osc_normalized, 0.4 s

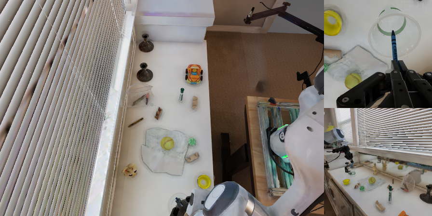R 520 328 173, 23 -29 -93, 75 66 -2, 6. Camera 580 365 989, 4 -45 -89, -100 -9 0

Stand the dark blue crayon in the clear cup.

[-0.005, -0.003, -0.198, 0.000, 0.000, 0.000, 0.99]
